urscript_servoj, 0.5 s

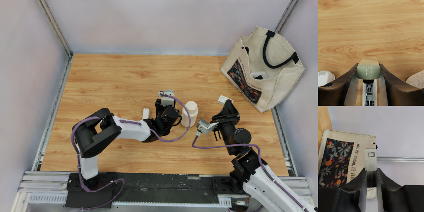R joints 33 27 10 17 20 -90, 269 -245 235, 97 22 -1, 1 0 100, 15. L joints -58 107 52 28 -51 -21, 338 -4 103, 95 -7 -29, -7 -100 0, 29. Camera -174 10 970, 50 2 -86, 2 -100 -1
servoj([0.5695, 0.4647, 0.1723, 0.3040, 0.3435, -1.5675]) # right
rq_move(214) # right
servoj([-1.0166, 1.8598, 0.9134, 0.4832, -0.8828, -0.3730]) # left
rq_move(175) # left

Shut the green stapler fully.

rq_move(223) # right
servoj([-1.0245, 1.8823, 0.8835, 0.5263, -0.9096, -0.3730]) # left
rq_move(206) # left
